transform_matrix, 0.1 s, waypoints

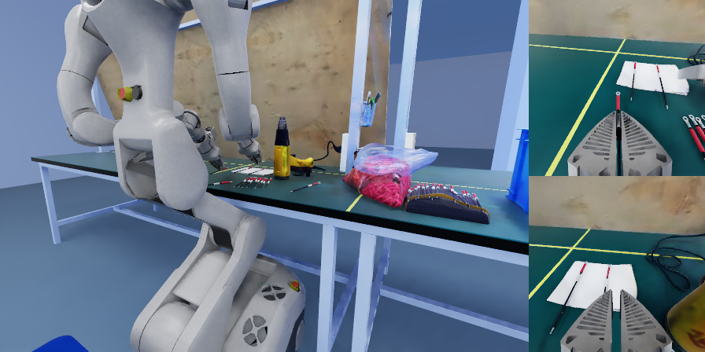R 623 69 67, 76 11 -64, 14 -99 0, 14. L 487 204 46, 74 19 -65, 25 -97 0, 6. Camera -435 -601 253, 84 50 -20, 51 -86 0
right matrix: 0.631 0.142 0.763 0.623 0.088 -0.990 0.111 0.069 0.771 -0.003 -0.637 0.067; gripper: 0.014
left matrix: 0.631 0.248 0.735 0.487 0.159 -0.969 0.190 0.204 0.759 -0.003 -0.651 0.046; gripper: 0.006

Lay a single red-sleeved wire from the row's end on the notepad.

right matrix: 0.632 0.191 0.751 0.571 0.119 -0.982 0.150 0.038 0.766 -0.005 -0.643 0.067; gripper: 0.016
left matrix: 0.631 0.229 0.742 0.522 0.152 -0.974 0.171 0.195 0.761 0.004 -0.649 0.051; gripper: 0.000
